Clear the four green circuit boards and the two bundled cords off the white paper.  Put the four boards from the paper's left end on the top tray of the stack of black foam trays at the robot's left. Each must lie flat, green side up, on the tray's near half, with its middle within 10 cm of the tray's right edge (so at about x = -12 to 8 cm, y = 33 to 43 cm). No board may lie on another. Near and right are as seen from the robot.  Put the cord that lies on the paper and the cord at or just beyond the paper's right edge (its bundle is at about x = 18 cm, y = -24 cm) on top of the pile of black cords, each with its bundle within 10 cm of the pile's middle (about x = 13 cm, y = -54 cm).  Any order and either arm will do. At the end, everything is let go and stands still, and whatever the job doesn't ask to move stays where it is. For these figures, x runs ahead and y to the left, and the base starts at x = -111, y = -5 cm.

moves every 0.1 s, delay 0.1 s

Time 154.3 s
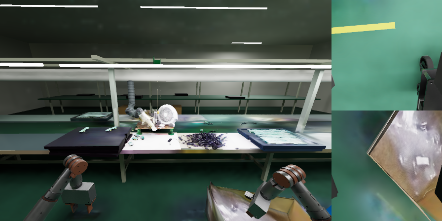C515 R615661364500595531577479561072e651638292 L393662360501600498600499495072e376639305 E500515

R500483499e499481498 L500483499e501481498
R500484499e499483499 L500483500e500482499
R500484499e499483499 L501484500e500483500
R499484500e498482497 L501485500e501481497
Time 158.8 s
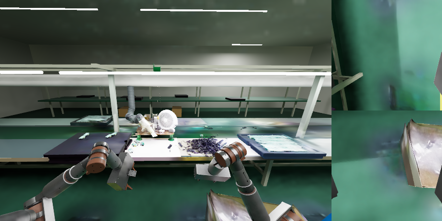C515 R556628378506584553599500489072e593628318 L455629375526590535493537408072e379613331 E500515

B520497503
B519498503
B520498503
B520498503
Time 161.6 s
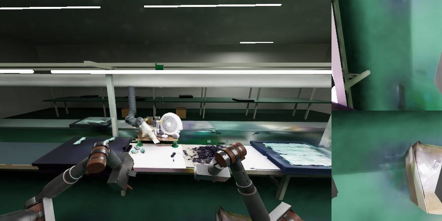C514 R558628379506584553599500490072e596628319 L457629376526590535494537407072e382613332 E500515

B519497503
B519497503
B520497504
B520497504
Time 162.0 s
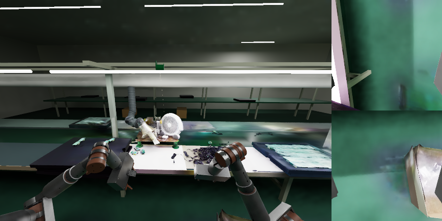C515 R555632377507584553599500488072e592632317 L455633376527590534492537408072e378617333 E500515

B520497503
B520498503
B519498503
B519498503
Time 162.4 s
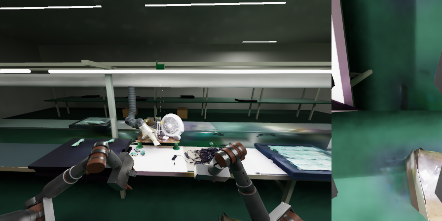C514 R552625375507584553599500487072e589625315 L451626375527590534492537408072e375610332 E500515

B519497503
B519497503
B519497503
B519497503
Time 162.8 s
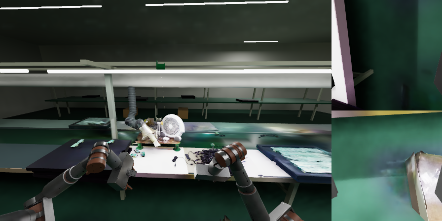C514 R560632377506584553599500489072e598631317 L460633374526590535493537408072e384616330 E500515

B520497503
B520497503
B520497503
B520498503
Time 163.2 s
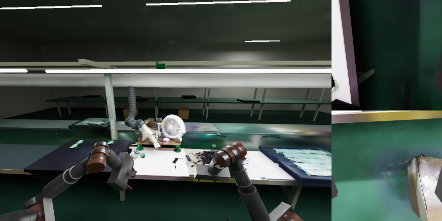C515 R555631378506584553599500489072e592631318 L454633376527590534493537408072e378616332 E500515

B519498504
B519498503
B519497503
B519497503
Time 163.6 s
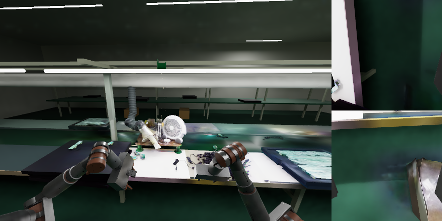C514 R556629379506584553599500489072e594629319 L456630377527590534493537408072e380614333 E500515

B520497504
B520497503
B520497503
B519498503
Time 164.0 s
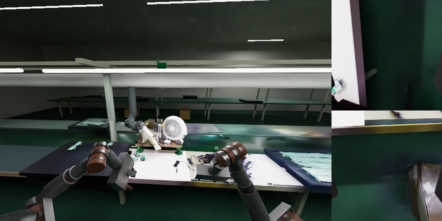C515 R555630376507584553599500488072e592629316 L455631375527590534492537408072e378614332 E500515

B519498503
B519498504
B519497503
B520497503
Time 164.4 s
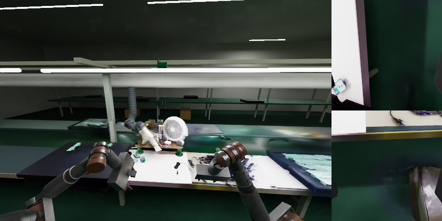C514 R557627377506584553599500489072e594627317 L457628375527590534493537408072e380612332 E500515

B520497503
B520497503
B519498503
B519498503
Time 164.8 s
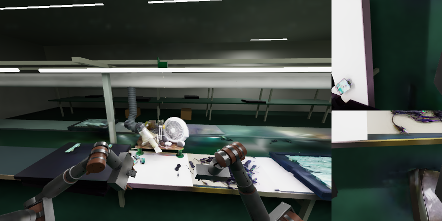C514 R555630378507584553599500488072e592629318 L455631378527590534492537408072e378614334 E500515

B519498503
B519498503
B520498504
B520498504
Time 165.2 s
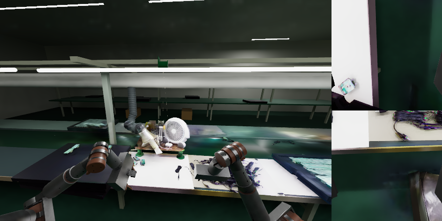C515 R556630379506584553599500488072e593630318 L455631377527590534492537408072e379615334 E500515

B520497503
B520498503
B519498503
B519498503
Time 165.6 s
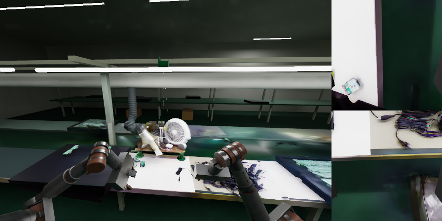C514 R553630379506584553599500488072e590629319 L453631377527590534492537408072e376615334 E500515

B519498503
B519498503
B519498503
B519498503
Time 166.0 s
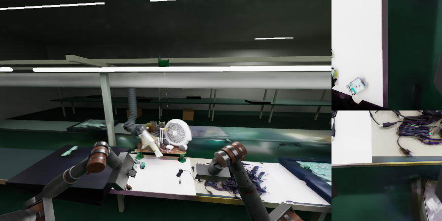C515 R555635381506584553599500489072e592635321 L455637379527590534493537408072e378620335 E500515

B519498503
B520498503
B520498503
B520498504
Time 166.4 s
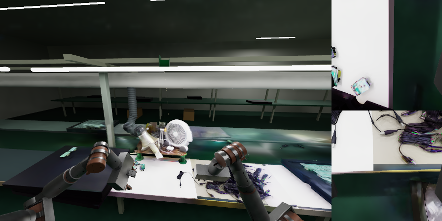C514 R556628379506584553599500488072e593627319 L455629377527590534493537408072e379612333 E500515

B520498504
B519498503
B519498503
B519498503
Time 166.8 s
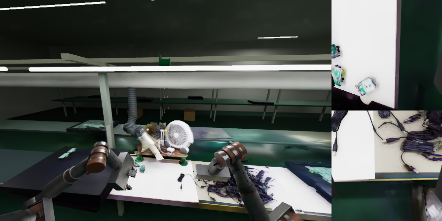C515 R556630375506584553599500488072e594630315 L456631373527590534493537408072e380615329 E500515

B519498503
B520499503
B520499503
B520499503
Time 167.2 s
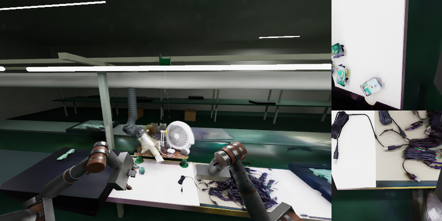C514 R557628380506584553599500489072e595627320 L457629378527590534493537408072e381612334 E500515

B520499503
B520499503
B519499503
B519499503
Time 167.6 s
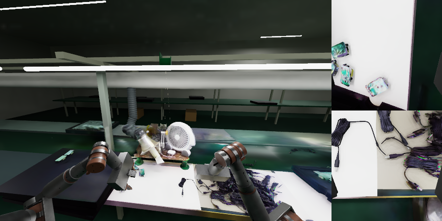C514 R558626380506584553599500489072e596626320 L458627378527590534493537408072e382611334 E500515

B519499504
B519499503
B520499503
B520499503
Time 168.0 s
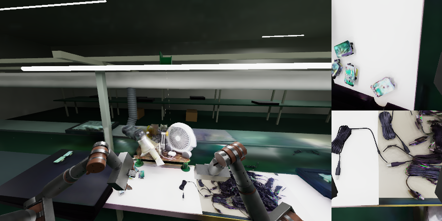C514 R557629378506584553599500489072e595629318 L457630375526590535494537407072e381614331 E500515

B520499503
B520499503
B520499504
B519499504
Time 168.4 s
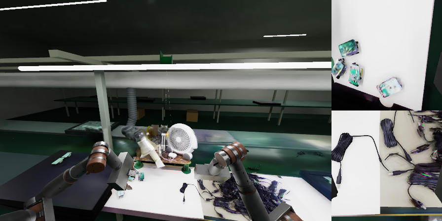C515 R556629380506584553599500489072e594628320 L456630377527590535493537408072e380613333 E500515

B519499503
B519500503
B520500503
B520500503
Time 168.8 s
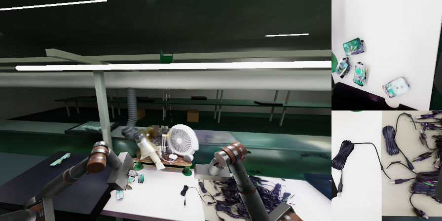C515 R554631377507584553599500488072e591630317 L454632376527590534492537408072e377616333 E500515

B520499503
B520499503
B515499502
B510500502
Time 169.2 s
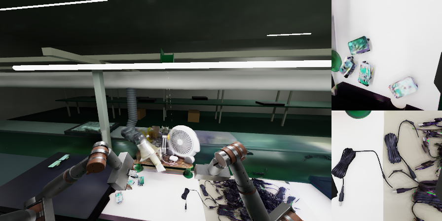C515 R559630374507584553599500487072e595630313 L458631374527590534491537408072e381615331 E500515

hold
hold
hold
hold
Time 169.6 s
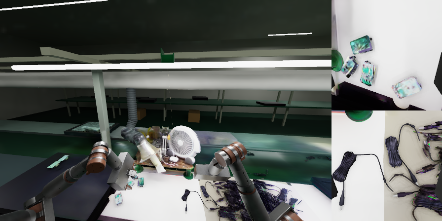C514 R556629376507584553599500488072e593628315 L456630375527590534492537408072e379613332 E500515

hold
L499501500499497500484
L498502500499495499485
L496505499498485496495
L493509498496475495500
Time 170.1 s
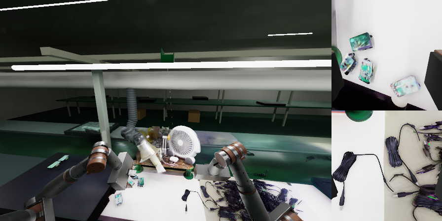C514 R556629376507584553599500488072e593628315 L454630375525590536505536407058e380615330 E500515

L491514497495467492500
L489516497496461489500
L488517496497459488500
L488517496499458488500
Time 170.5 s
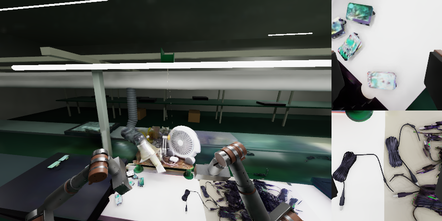C514 R556629376507584553599500488072e593628315 L449637375516589542559526424057e386625324 E500515

L488518496501458488500
L489518496503459489500
L488518496506459490500
L488518496507458491500
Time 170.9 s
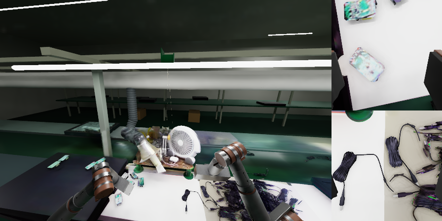C514 R556629376507584553599500488072e593628315 L443643374500585553596514478057e395637313 E500515

L488518496508459492500e531521470
L489517496509459494500e532517472
L491515495508465496500
L493512496508472498500
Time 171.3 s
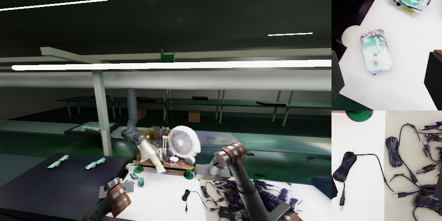C514 R556629376507584553599500488072e593628315 L437650373475579556593503537057e405644303 E500515

L495513498505483499500
L498514499502493500500
L499511499
L500509499
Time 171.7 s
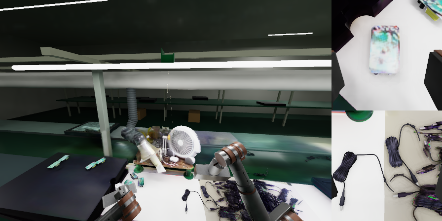C514 R556629376507584553599500488072e593628315 L436656372466576555585500552057e409646299 E500515

L500505500e494499503
Le495498505
hold
hold
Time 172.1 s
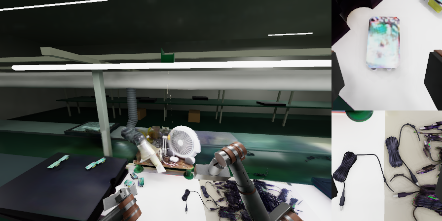C514 R556629376507584553599500488072e593628315 L437657372467577555586500552057e407646299 E500515

hold
L498503501
L497505502
L494511505499501499500
L492516509
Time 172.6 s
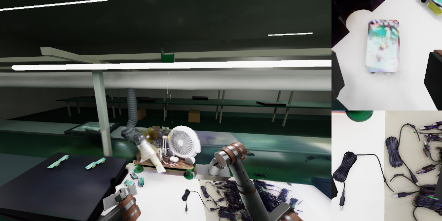C514 R556629376507584553599500488072e593628315 L436660374468577555586499551057e405646299 E500515

L490518511
L491518512e484500502
L493513509e487499502
L495507506
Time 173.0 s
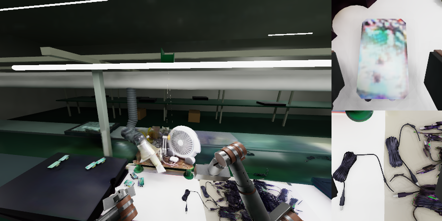C514 R556629376507584553599500488072e593628315 L432667378467577555586500551057e401647299 E500515

L498503502500500500460
L499501500500500500460
L500500500500500500462
L500500500500500500462
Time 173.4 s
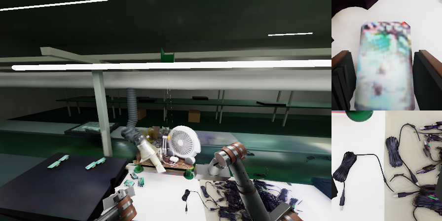C514 R556629376507584553599500488072e593628315 L432667379468577555586500551038e400647299 E500515

L500500500500500500462
hold
L501492500
L502484500
L505466500
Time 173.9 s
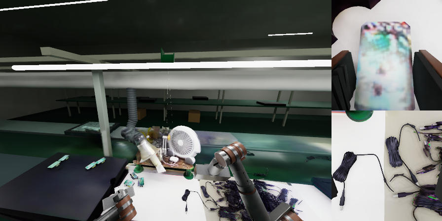C514 R556629376507584553599500488072e593628315 L431665378467577554586501551038e401645301 E500515

L507449500
L507443501498504497490
L505443500495508496490
L495457498490519495490
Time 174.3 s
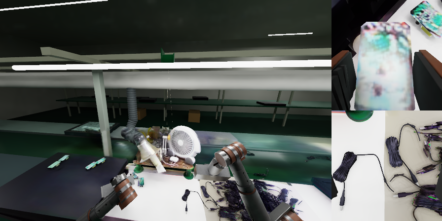C514 R556629376507584553599500488072e593628315 L433643377472580552589501546038e404639309 E500515

L487471496486529493490
L476484494484535496490
L473493493483540498490
L470495493485540500490
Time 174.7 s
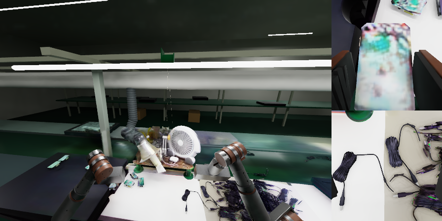C514 R556629376507584553599500488072e593628315 L427636374502593536600500492038e395632317 E500515

L469494493489540502490
L469495492495541502490
L470496493499540501490e437484498
L470496493504540497490e431487488
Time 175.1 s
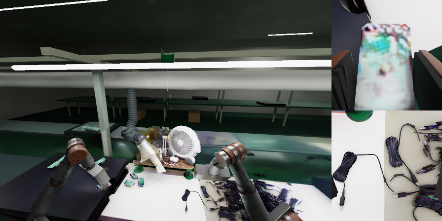C514 R556629376507584553599500488072e593628315 L416633371519596521576500435038e375627319 E500515

L468496492507541493490
L469497491507540488490
L469497491506540485490
L470505484504534483490
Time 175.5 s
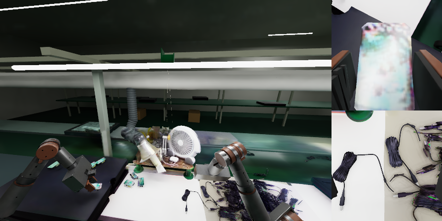C514 R556629376507584553599500488072e593628315 L402632367549587508514501401038e352625309 E500515

L473512478501530483490
L481519475500519487490
L487521475499509491490
L492518480499504496490
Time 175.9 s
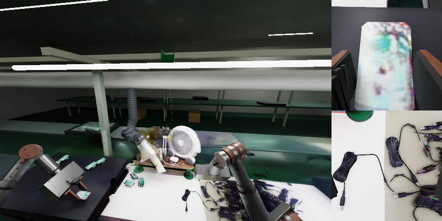C514 R556629376507584553599500488072e593628315 L394640357563578494489501401038e346628301 E500515

L496512487
L498506494
L499502499
hold
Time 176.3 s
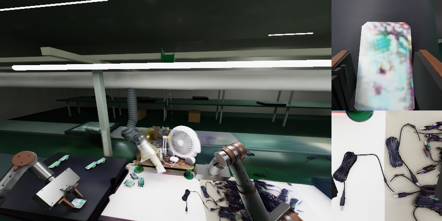C514 R556629376507584553599500488072e593628315 L393642355563577494489501401038e345630297 E500515

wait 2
L501500500500500500514
L500500500500500500511
L500499499500500500507
hold
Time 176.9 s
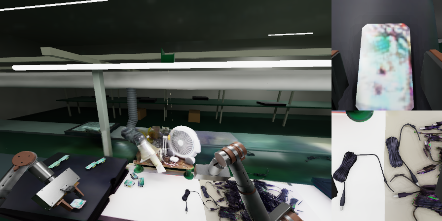C514 R556629376507584553599500488072e593628315 L393642355563577494489501401050e345630297 E500515

hold
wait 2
L499490501
L499481503
L502468508501496503500
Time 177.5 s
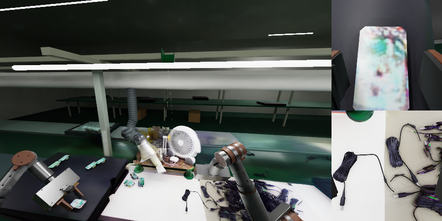C514 R556629376507584553599500488072e593628315 L394639355564577493489501401049e345628299 E500515

L506458512501492506500
L520469521500481511507
L532483528499471515507e511485528
L544503529497465515500e526494529
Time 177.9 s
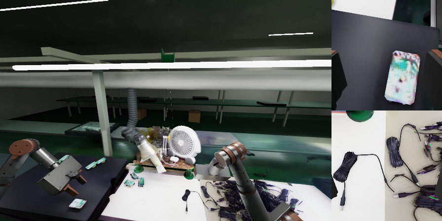C514 R556629376507584553599500488072e593628315 L400627363550586509519499402056e349623309 E500515

L550519530495460515500
L555524530494460511500
L556523531494460508500
L556524531496459504500
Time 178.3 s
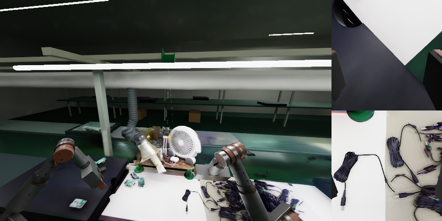C514 R556629376507584553599500488072e593628315 L424637379519595525580500440056e372624321 E500515

L556523531499459501500
L555523530502459499500
L555523530504459499500
L547521525505465500500
